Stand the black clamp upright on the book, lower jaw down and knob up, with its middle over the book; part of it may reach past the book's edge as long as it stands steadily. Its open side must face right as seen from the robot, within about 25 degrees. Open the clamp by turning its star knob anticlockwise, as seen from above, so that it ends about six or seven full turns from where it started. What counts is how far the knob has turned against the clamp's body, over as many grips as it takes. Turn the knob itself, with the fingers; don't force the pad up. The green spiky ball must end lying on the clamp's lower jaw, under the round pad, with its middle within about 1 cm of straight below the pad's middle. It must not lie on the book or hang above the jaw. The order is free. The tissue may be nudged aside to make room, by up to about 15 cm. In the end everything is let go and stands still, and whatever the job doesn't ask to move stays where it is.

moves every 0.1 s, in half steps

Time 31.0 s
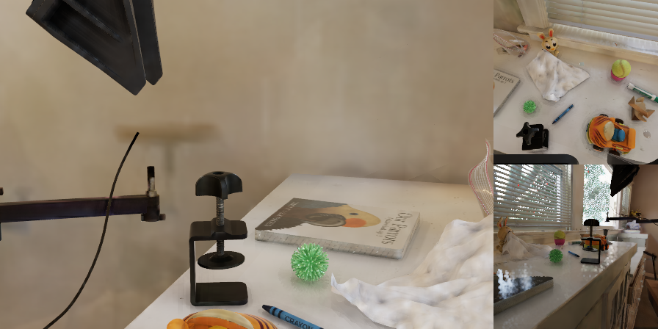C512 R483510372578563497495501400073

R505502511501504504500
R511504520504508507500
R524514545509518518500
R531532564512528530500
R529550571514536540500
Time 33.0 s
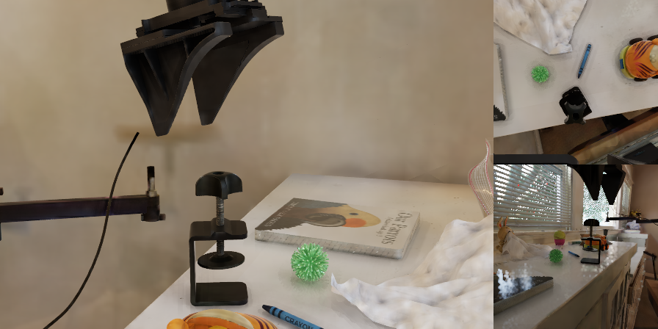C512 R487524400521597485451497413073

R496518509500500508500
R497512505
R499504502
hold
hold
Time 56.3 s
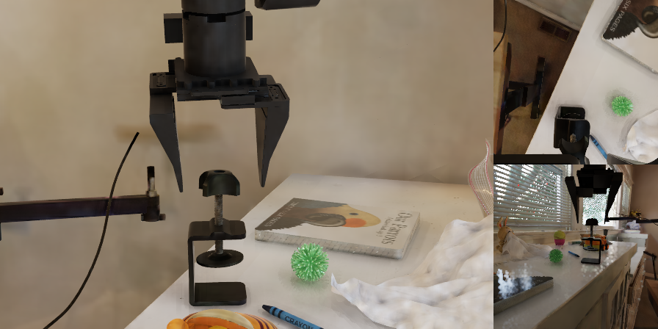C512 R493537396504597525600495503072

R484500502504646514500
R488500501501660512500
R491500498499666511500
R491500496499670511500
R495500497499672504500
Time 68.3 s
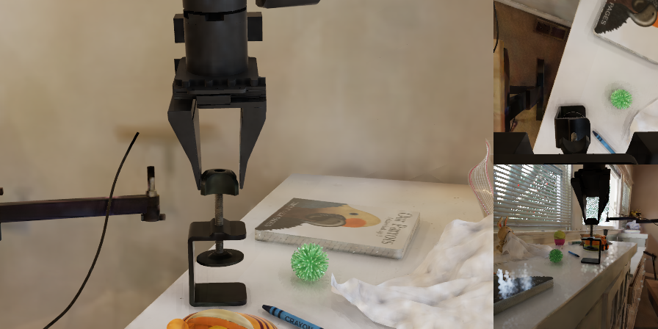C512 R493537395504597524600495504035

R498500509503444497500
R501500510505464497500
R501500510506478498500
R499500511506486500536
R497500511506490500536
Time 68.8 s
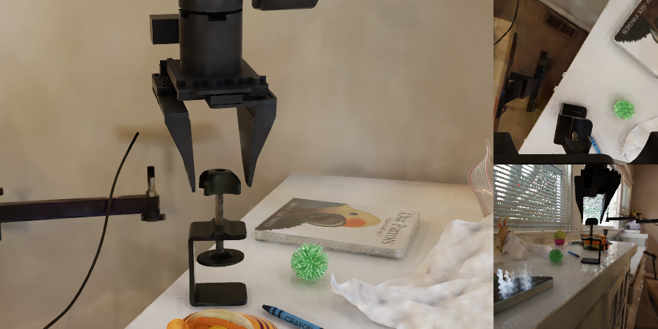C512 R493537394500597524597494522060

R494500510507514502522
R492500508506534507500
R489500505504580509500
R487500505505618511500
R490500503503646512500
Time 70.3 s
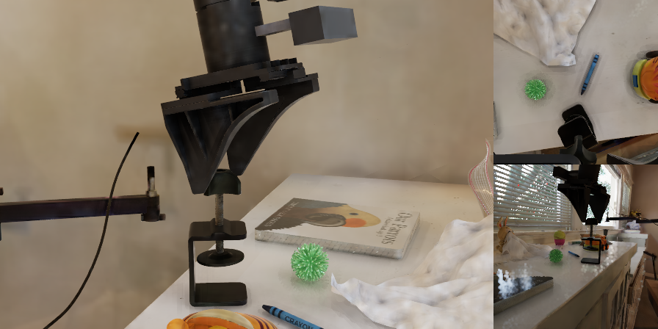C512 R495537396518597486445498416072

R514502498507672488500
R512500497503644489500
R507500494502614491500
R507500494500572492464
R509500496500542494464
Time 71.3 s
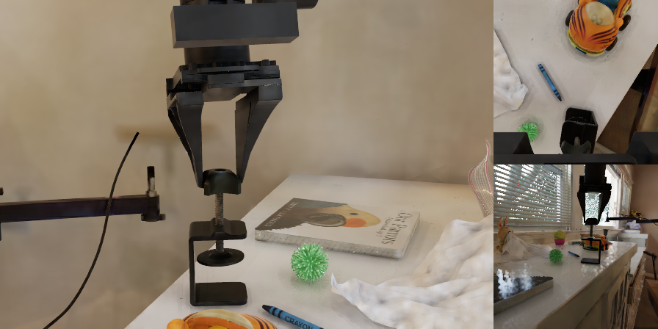C512 R495537395506597477402502481035

hold
hold
hold
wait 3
R496500499499486502500
R494500500499474504500
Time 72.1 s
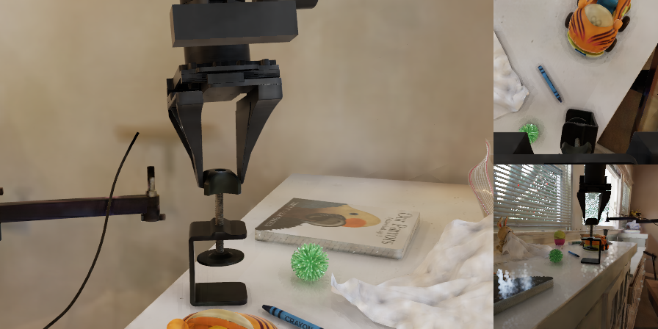C512 R495537394506597476402502480035

R492500500498442507500
R490500501496418507500
R492500502496398507500
R490500501496390509500
R488500501499384511500
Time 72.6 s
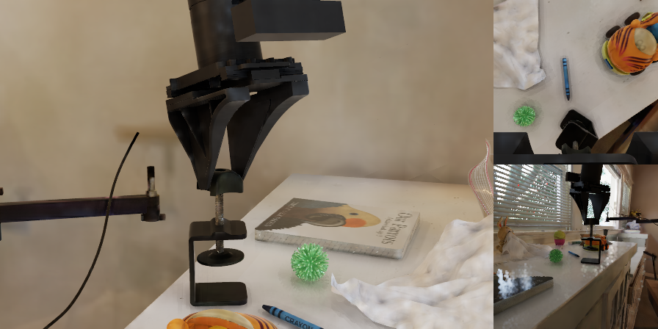C512 R496537394516596478423498436035

R488498503501382510500
R491498504501380510500
R491498506502380508500
R496498507503380505500
R498498507503378505500
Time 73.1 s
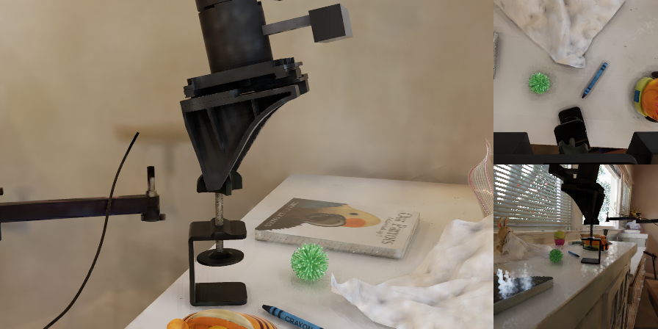C512 R495536395522597492482496402035

R498500507505378503500
R502500506504378501500
R504500507506378498500
R504500507505378497500
R506500509505378495500
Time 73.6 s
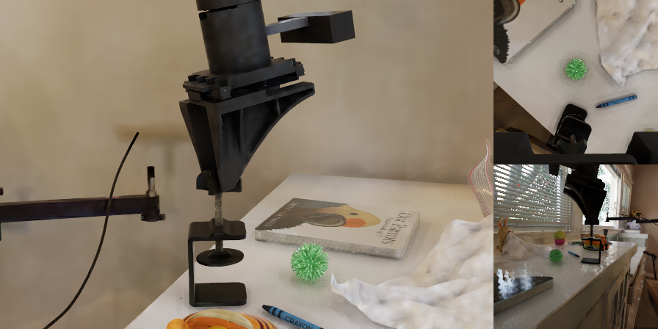C512 R494536396521597509550498414035

R504500509505380495500
R504500507505380495500
R506500507504380493500
R509500510506378490500
R510500514505378488500
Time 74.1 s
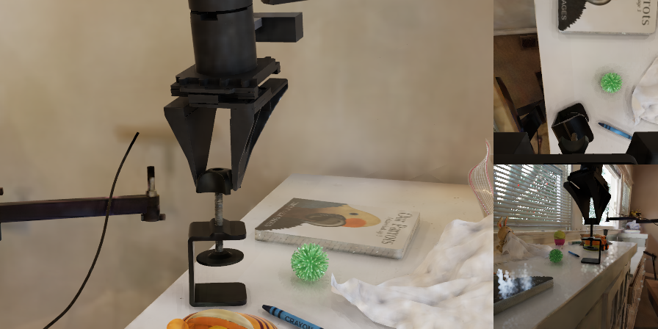C512 R493537395510597521594497467035

R508500514503390489500
R505498513504400491500
R501498510505424495500
R499498511505442497500
R501498512505462497500
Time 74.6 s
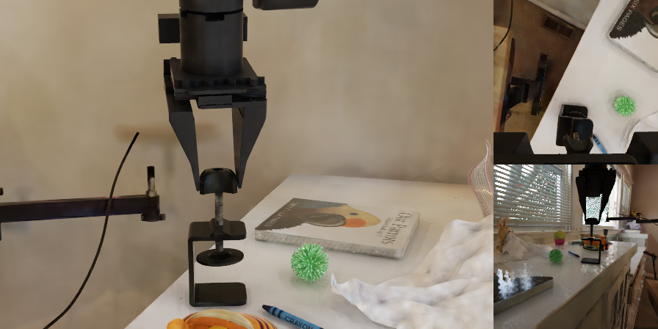C512 R492537394501597524599495516035

R501498512506476498500
R501498510506486498536
R501498510506490498536
R498498509507512502522
R494498508507532504500
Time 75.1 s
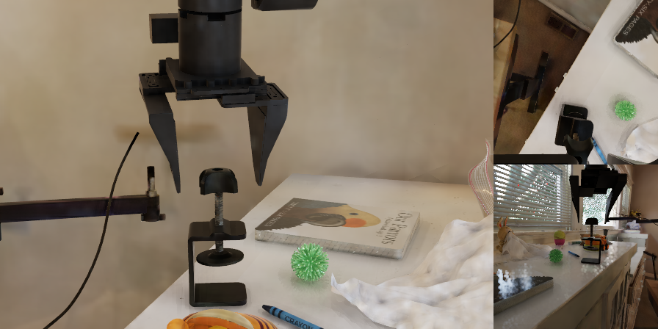C512 R492537395500597524598495520073

R492498508506578509500
R489498507505616511500
R489498505503644512500
R490498503501658512500
R494498500501666510500
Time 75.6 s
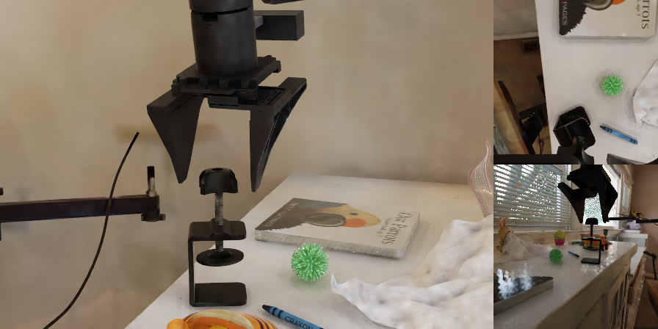C512 R493537396513597521587499451072

R496498499500668506500
R500498500499670502500
R500498500499672502500
R504500499499672498500
R508500500500672494500
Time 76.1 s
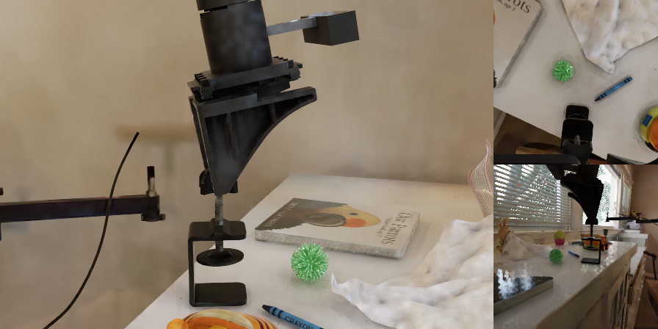C512 R494536397522598500504499400072

R512500499502672491500
R512500499504672491500
R512500499506672490500
R516500500507672486500
R514500498503642489500
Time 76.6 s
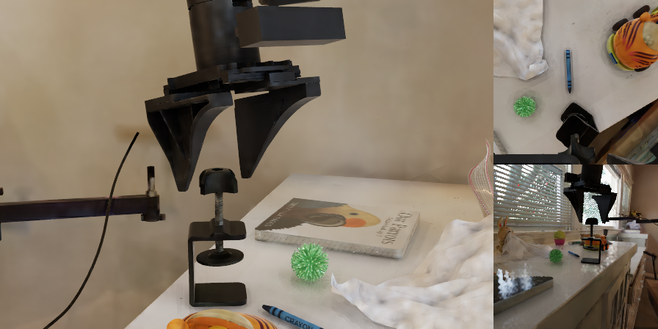C512 R494537396512597480417499445072

R507500494502612491500
R507498494500572494464
R509498496500542494464
R507498496498522494479
R505498497499512496500
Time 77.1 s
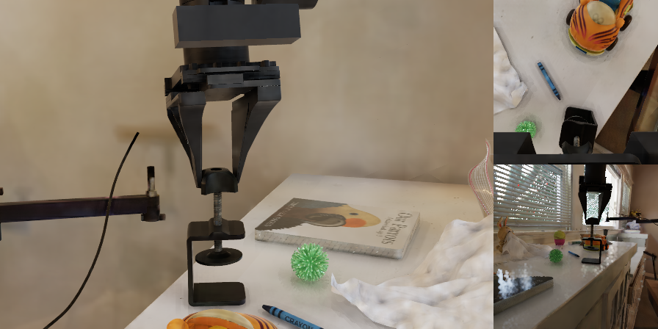C512 R494537395506597477402501479035

R503498497499508498500
R503498497
hold
hold
hold
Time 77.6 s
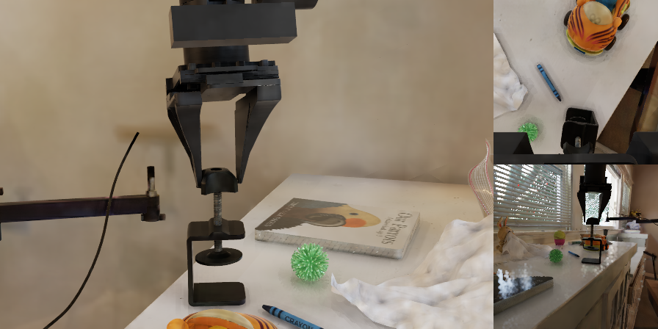C512 R495537395506597477402502482035

hold
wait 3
R498498501498486501500
R496498501499474502500
R496498499497444505500
R493498498495418505500
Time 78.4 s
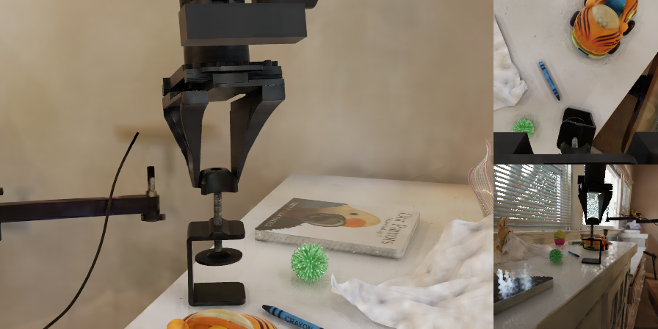C512 R494537395507597477405500468035

R496498501495398505500
R494498500496388507500
R494496500498384509500
R493496504500382508500
R496496507502380508500
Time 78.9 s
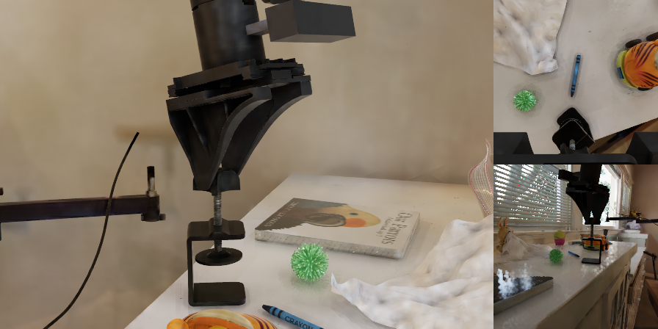C512 R495537394518597482443495418035

R498496507503380505500
R500496506505380503500
R500498506505378503500
R500498506505378503500
R500498506504378501500
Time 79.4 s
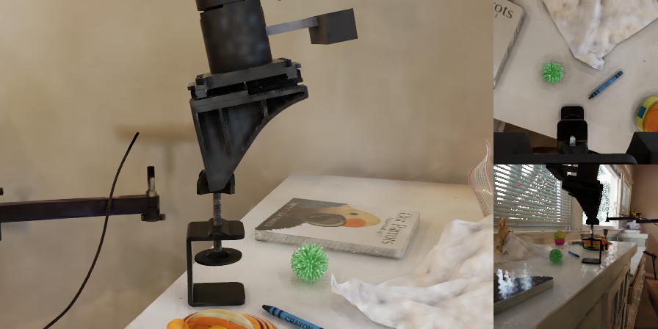C512 R494536395522598499510496401035

R504498507505378497500
R508498508507378494500
R508498508507380494500
R506498509504380493500
R506498509504380493500
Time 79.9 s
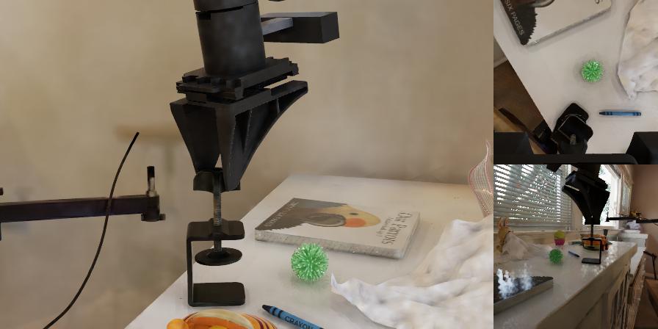C512 R493536396517597515572498431035

R509498510506380490500
R511498510505380488500
R514498513505378488500
R509498512505390488500
R510498514505400488500
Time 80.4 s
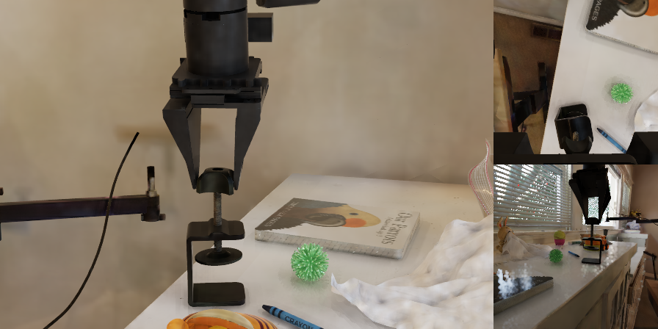C512 R492537395505597523600497493035

R507498513506424492500
R501498512505442495500
R501498512505462497500
R501498512505476497500
R501498512508486498536
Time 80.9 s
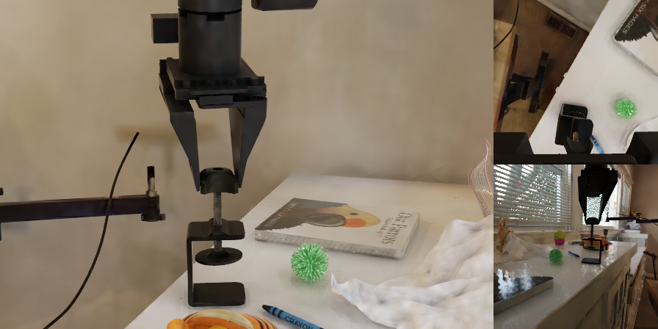C512 R492537394500597524598495520043

R501498510506490498536
R496498509507512502522
R494498508507532504500
R491498506506578509500
R489496507505616511500
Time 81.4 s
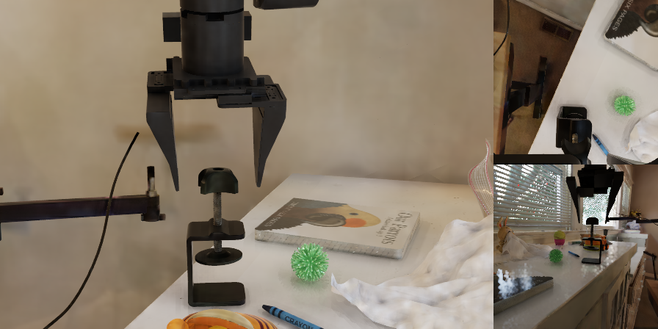C512 R492537395503597525600496502072

R489496505503644512500
R492496502501658510500
R496496501500666508500
R498496501500668506500
R500496500499670502500
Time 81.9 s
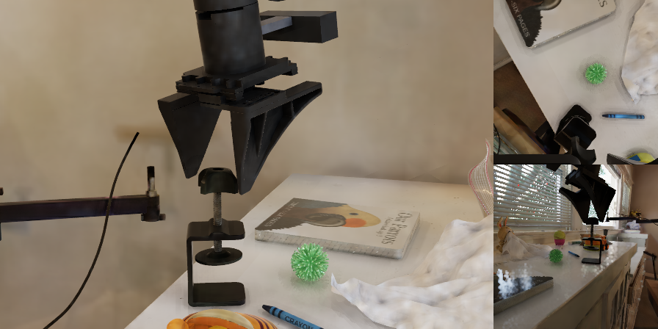C512 R493536397518597514561501421072

R502496499498670501500
R508498500499672496500
R513498501500672494500
R515498500501672489500
R515498500503672489500
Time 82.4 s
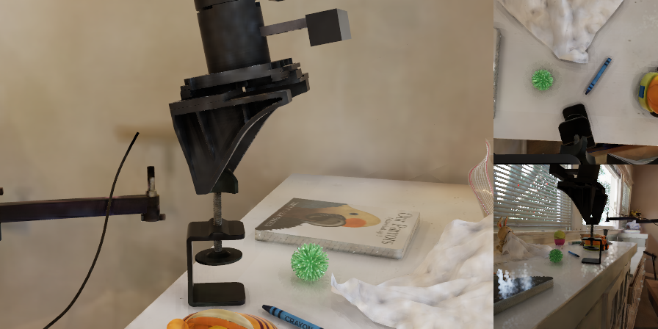C512 R494536396519598490463498407072

R516498500505672486500
R518498499507672486500
R514498496505642488500
R507498494502614491500
R509498496500572492464
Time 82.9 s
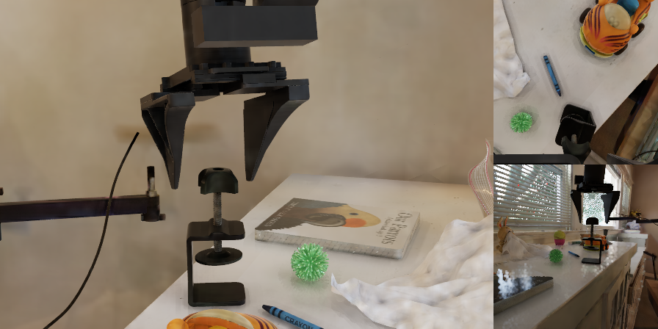C512 R493537395506597478405499468064

R512498497500542492464
R510498497500522494479
R505496497499512496500
R503498497499508496500
R503498497
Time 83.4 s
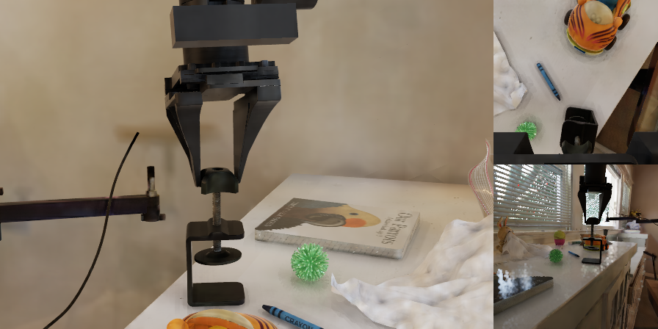C512 R494537395506597477402501481035

R501498498
hold
hold
hold
hold
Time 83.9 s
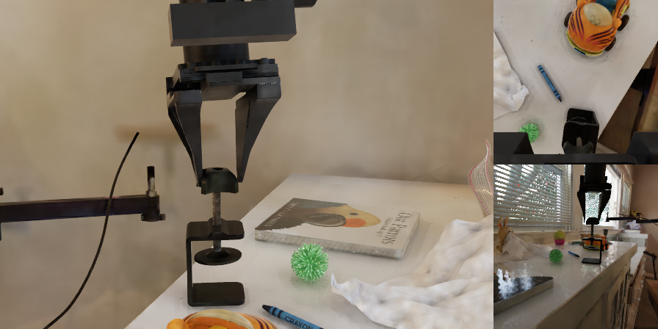C512 R495536395507597477402502482035

hold
hold
R498504499
hold
hold
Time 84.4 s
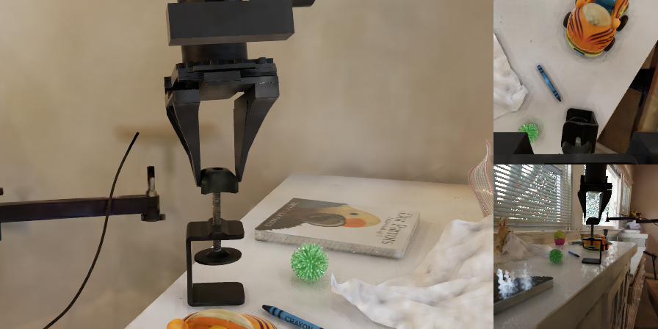C512 R495536395506597477402502482035

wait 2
R499500498499486502500
R498500499497474503500
R496500499495444505500
R493500498494418508500
R493500496492400510500
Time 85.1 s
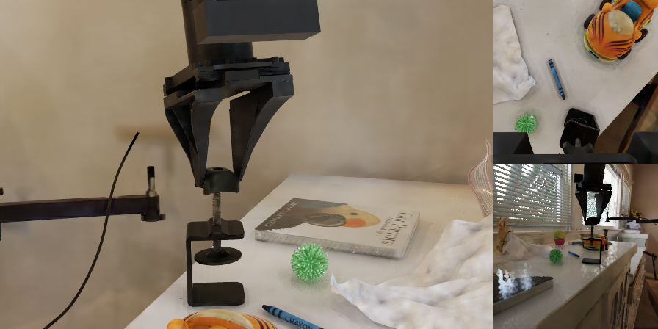C512 R495536395511597477409501458035

R491500498494390510500
R494500500496386509500
R493500504499384511500
R491500504499382511500
R493500506501382510500
